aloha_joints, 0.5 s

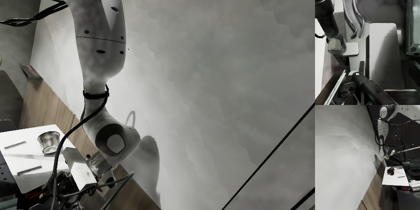R joints -17 32 -12 -129 -11 118 -13, 253 -215 34, -70 10 -70, 13 99 0, 70. Camera 107 -449 522, 89 39 -24, 46 -78 43
[-0.295, 0.560, -0.216, -2.254, -0.198, 2.053, -0.232, 0.79]

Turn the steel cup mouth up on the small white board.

[-0.235, 0.257, -0.176, -2.375, -0.303, 1.883, -0.246, 1.00]
